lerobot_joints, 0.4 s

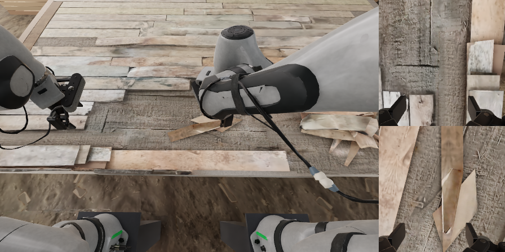R joints 11 0 14 -142 -2 140 -81, 417 -109 120, -2 -3 -100, 95 31 -3, 90. L joints -10 -16 28 -153 12 139 97, 391 422 150, 1 0 -100, -100 -1 -1, 90. Camera 72 4 706, 46 0 -89, 1 -100 0
{"right_j1.pos": 11.3, "right_j2.pos": -0.3, "right_j3.pos": 14.3, "right_j4.pos": -142.3, "right_j5.pos": -2.2, "right_j6.pos": 139.7, "right_j7.pos": -81.2, "right_grip.pos": 100, "left_j1.pos": -10.2, "left_j2.pos": -15.9, "left_j3.pos": 27.9, "left_j4.pos": -153.0, "left_j5.pos": 12.2, "left_j6.pos": 139.2, "left_j7.pos": 96.7, "left_grip.pos": 100}

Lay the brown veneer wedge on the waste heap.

{"right_j1.pos": 17.9, "right_j2.pos": 16.0, "right_j3.pos": 16.3, "right_j4.pos": -131.2, "right_j5.pos": -7.1, "right_j6.pos": 141.9, "right_j7.pos": -70.0, "right_grip.pos": 100, "left_j1.pos": -11.2, "left_j2.pos": -11.4, "left_j3.pos": 27.0, "left_j4.pos": -150.0, "left_j5.pos": 11.1, "left_j6.pos": 138.3, "left_j7.pos": 94.5, "left_grip.pos": 100}
